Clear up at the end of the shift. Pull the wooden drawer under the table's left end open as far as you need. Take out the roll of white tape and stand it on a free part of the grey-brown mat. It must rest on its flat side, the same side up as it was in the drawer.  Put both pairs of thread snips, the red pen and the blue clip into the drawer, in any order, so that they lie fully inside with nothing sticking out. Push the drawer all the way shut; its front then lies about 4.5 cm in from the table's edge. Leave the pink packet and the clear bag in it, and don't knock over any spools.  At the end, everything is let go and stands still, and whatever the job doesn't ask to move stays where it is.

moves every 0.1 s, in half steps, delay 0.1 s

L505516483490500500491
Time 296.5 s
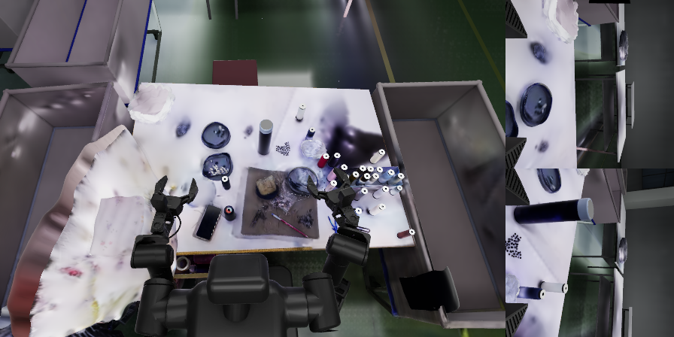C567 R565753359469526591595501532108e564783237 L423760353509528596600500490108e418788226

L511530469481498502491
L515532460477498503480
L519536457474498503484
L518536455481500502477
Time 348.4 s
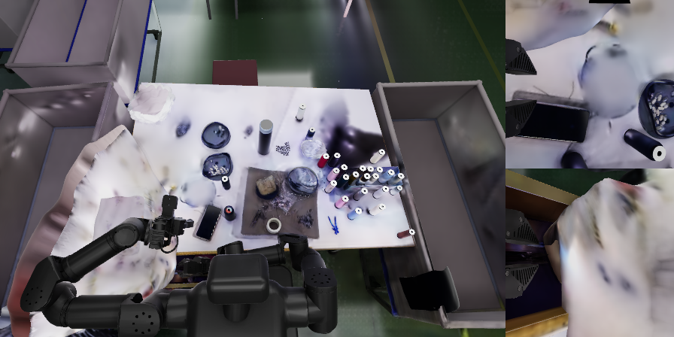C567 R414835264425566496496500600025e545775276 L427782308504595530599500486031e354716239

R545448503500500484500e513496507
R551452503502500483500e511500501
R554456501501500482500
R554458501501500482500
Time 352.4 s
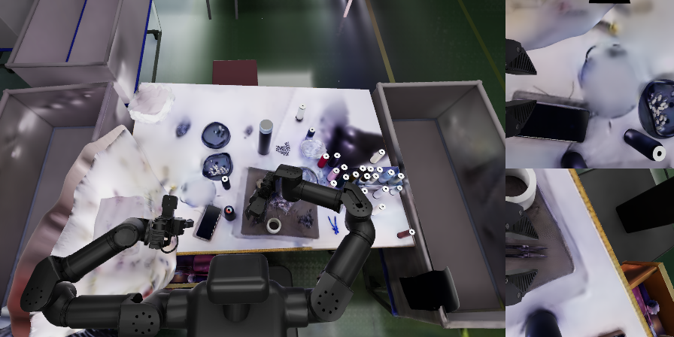C567 R499807316481591462410500544037e584721300 L427782308504595530599500486031e354716239

R507514505e500516497
R507514505e499516498
R505510503
R504506505
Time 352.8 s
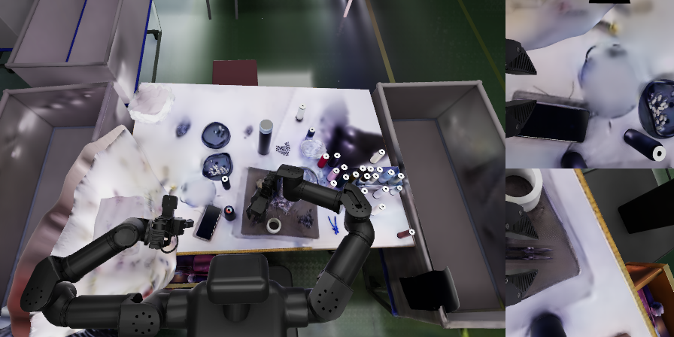C567 R501809317481591462410500544037e584723300 L427782308504595530599500486031e354716239

hold
hold
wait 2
R499510498500502500494
R498520501500504500494
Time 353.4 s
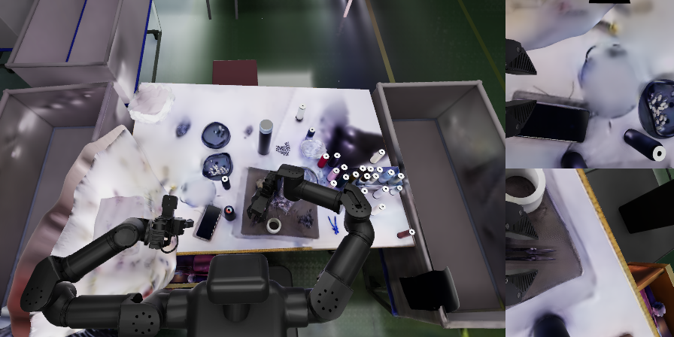C567 R501810317481591463411500545036e584724300 L427782308504595530599500486031e354716239

R498524501499504498494
R500524500
R499524498
R500524497
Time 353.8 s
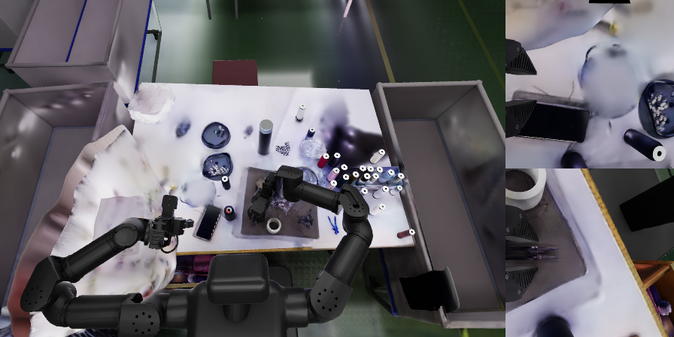C567 R501814318481591463411501546031e583725300 L427782308504595530599500486031e354716239

R500514497
R499504498
hold
hold
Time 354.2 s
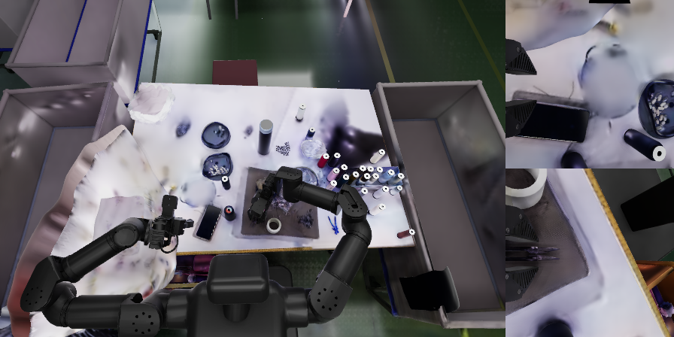C567 R501816318481591463411501546031e583726300 L427782308504595530599500486031e354716239

hold
R500502500500500500469
R500502500500500500469
R502502499500500500479
R503504498500500500488
